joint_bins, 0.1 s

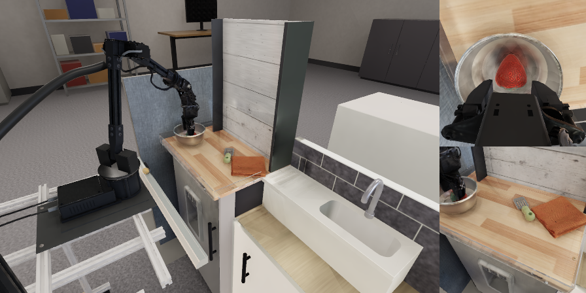R joints 32 13 20 2 55 41, 275 168 51, -2 1 -100, -17 -99 0, 50. Camera -56 -580 434, 46 74 -49, 84 -54 -1

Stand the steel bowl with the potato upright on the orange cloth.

121 120 135 135 124 116 185
